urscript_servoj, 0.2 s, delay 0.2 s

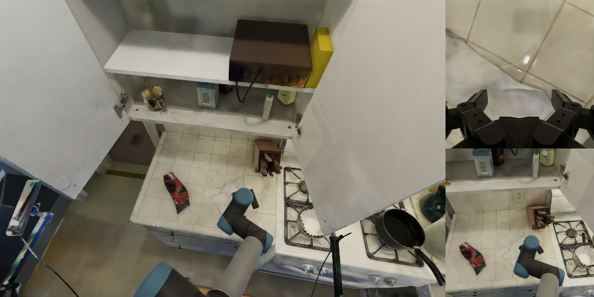R joints -206 -82 120 -133 -83 38, 512 -67 47, 13 7 -99, -88 -45 -14, 85. Camera 155 -43 1186, 53 8 -84, 15 -99 0
servoj([-3.5925, -1.4324, 2.0877, -2.3131, -1.4567, 0.6569])
rq_move(0)

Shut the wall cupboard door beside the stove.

servoj([-3.5907, -1.3811, 2.1173, -2.3868, -1.4626, 0.6581])
